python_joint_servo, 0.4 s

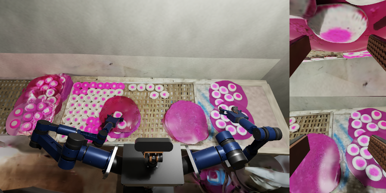R joints -100 80 149 -99 117 4, 318 -506 354, 76 3 -65, -2 -100 -7, 75. L joints 51 34 -131 15 68 73, 404 272 48, 73 -14 -67, 21 98 4, 75. Camera -188 32 1352, 51 0 -86, 1 -100 0
right.servo_j([-1.750, 1.396, 2.608, -1.725, 2.034, 0.071])
right.gripper.move(0.075)
left.servo_j([0.891, 0.597, -2.290, 0.259, 1.184, 1.281])
left.gripper.move(0.075)

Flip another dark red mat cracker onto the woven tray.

left.servo_j([0.901, 0.617, -2.262, 0.271, 1.176, 1.276])
left.gripper.move(0.045)
